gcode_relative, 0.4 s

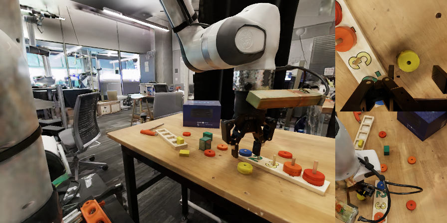R 463 -142 56, 0 -1 -100, -85 53 -1, 54. Camera 64 -299 254, 62 75 -21, 77 -64 -2

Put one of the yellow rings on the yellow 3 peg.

G91 G1 X-0.3 Y0.0 Z0.2 A0.0 B0.0 C0.0 S53.9
